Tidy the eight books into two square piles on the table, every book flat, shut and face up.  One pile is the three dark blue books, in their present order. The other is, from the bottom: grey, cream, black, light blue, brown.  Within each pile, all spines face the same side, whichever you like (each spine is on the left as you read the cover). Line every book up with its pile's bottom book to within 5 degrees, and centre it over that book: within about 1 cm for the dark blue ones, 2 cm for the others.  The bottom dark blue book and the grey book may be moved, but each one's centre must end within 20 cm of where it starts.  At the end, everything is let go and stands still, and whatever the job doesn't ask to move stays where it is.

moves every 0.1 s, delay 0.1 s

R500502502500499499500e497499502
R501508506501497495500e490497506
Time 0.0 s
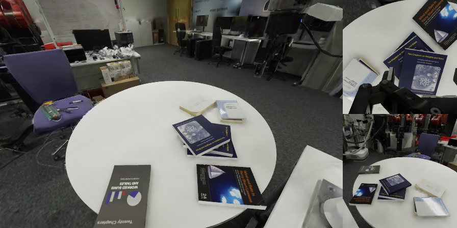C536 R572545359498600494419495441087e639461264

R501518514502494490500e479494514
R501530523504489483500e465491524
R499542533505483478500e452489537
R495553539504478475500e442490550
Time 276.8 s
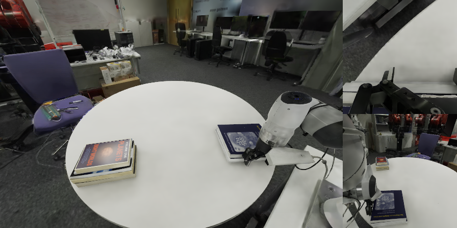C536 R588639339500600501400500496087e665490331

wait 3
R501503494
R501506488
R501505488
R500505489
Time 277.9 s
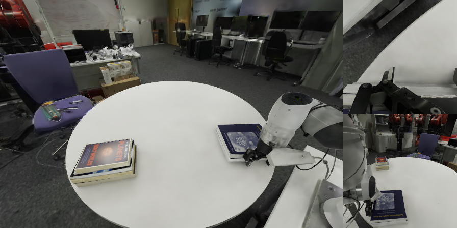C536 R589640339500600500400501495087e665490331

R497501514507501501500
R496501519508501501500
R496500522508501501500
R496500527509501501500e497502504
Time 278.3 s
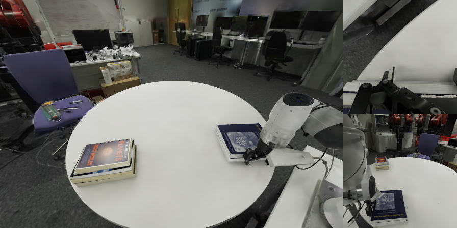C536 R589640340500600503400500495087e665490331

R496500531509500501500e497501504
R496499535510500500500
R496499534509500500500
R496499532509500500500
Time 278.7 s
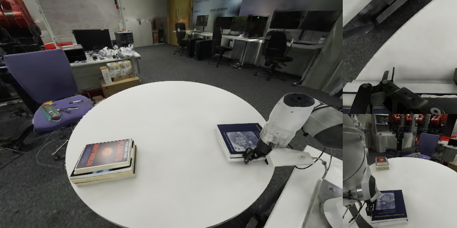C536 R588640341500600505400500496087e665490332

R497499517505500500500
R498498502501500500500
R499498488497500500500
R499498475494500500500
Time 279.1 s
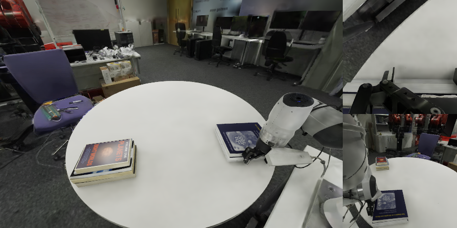C536 R588640342500600505400500496087e664489332

R500498475494501499500
R502499479496501499500
R502499486
R502499490
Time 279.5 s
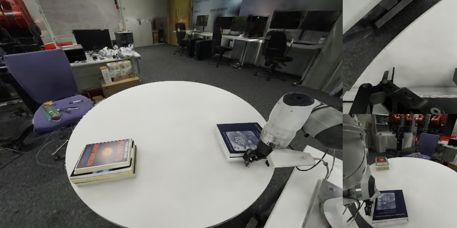C536 R588640338499600501400499496087e664489332

R502499492
R502499492
R502499493
R501499495
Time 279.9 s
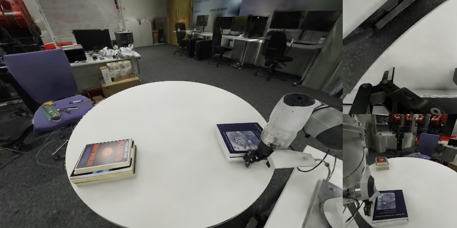C536 R588640336500600500400500495087e664489331

R501499498
hold
hold
hold
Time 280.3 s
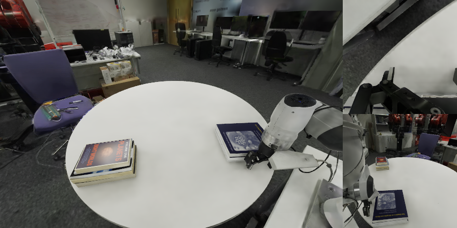C536 R588640335500600500400500495087e664488331

hold
hold
hold
hold
hold
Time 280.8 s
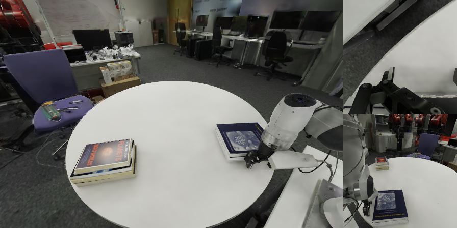C536 R588639335500600500400500496087e664488331

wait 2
R500483495492500495500
R501465489485499489500
R498443491483498487500e485457457
R499428494484496486500e498462449
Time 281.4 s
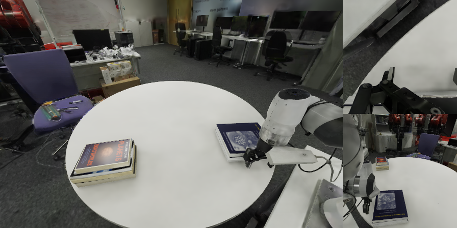C536 R586635334502600492400502499087e662485328

R482426496489495488500e501475464
R463429498492495493500e499489484
R444436502495496497500
R432441507497496499500
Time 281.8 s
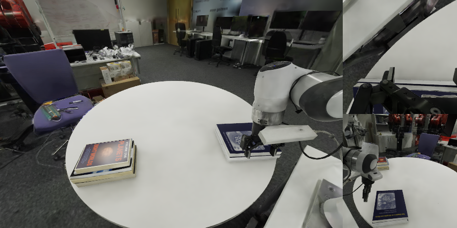C536 R581617333513598482401512498087e660476319

R449458508497497500500
R468473507497498500500
R487486505
R497492504
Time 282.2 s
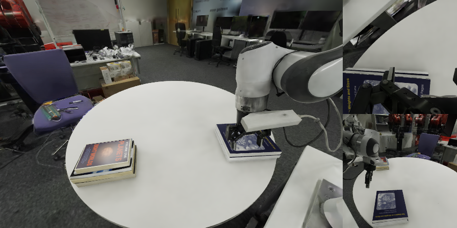C536 R565604334514598483401513495087e653475321

R499493503
R499494503
R498494503
R497496502
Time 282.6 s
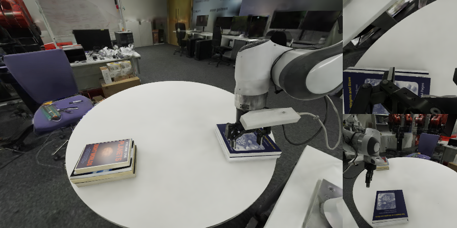C536 R564603335515597482401514495087e654475322

R498499500
hold
hold
hold
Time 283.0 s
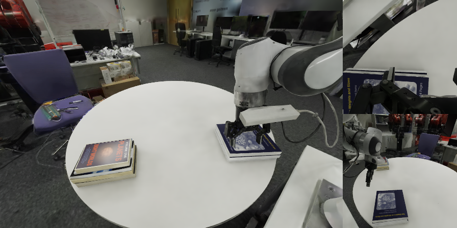C536 R564602334513597479401513496087e656478324

hold
R501501502
R501501502
R501501502
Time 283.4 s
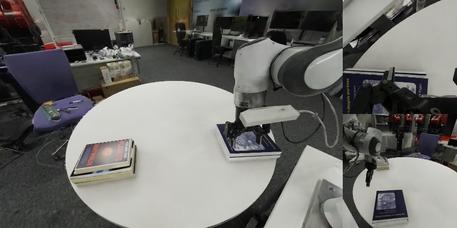C536 R564602334513597479401513495087e656478324

R501501502
R501501502
R501501502
R501501502
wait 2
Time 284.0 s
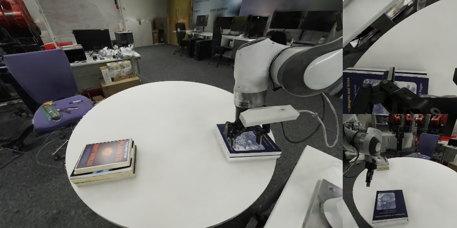C536 R564602335514597479401513495087e655477324

hold
hold
hold
hold
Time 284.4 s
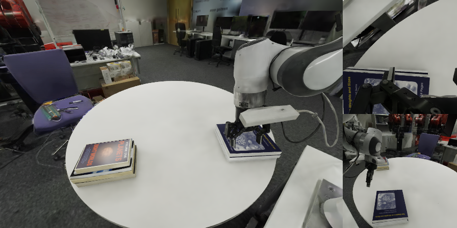C536 R564602335514597480401514495087e655477324

hold
hold
hold
hold
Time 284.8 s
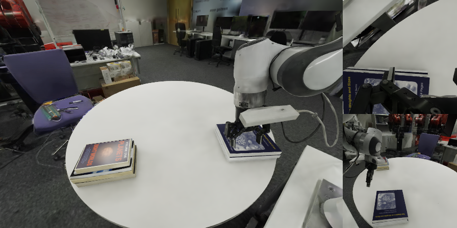C536 R564602335514597480401514495087e655477324

done
